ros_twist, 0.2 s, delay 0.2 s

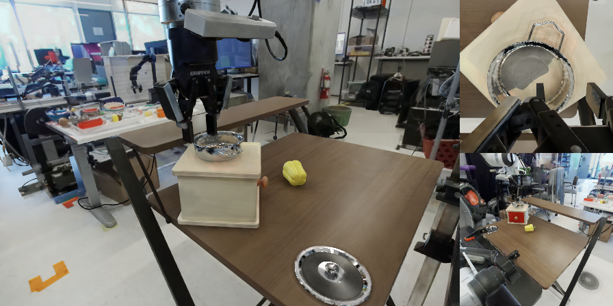R 678 321 163, 0 0 -100, -5 100 0, 49. Camera 342 559 287, 69 -62 -37, -68 -73 -4

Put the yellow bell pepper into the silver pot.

twist: {linear: {x: -0.042, y: -0.218, z: -0.006}, angular: {x: 0.00, y: 0.01, z: -0.72}}
gripper: {position: 0.070}
